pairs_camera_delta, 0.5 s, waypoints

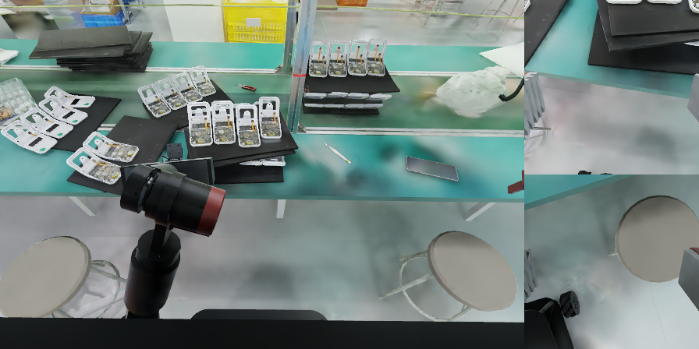R 636 43 587, 9 35 93, 95 24 -19, 70. L -175 -12 557, -15 -9 98, 98 -10 14, 70. Base. Head 0 52. Camera 697, 1 -62 -79

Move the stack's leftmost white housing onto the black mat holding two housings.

R: position x=+0 y=-1 z=+0 rotation rx=+0.1 ry=+0.0 rz=+0.0 | L: position x=+0 y=+0 z=+0 rotation rx=+0.0 ry=+0.1 rz=+0.4 | base forward=+24 left=+6 turn_left=+0.0 | head pan=+0.0 tilt=-0.4
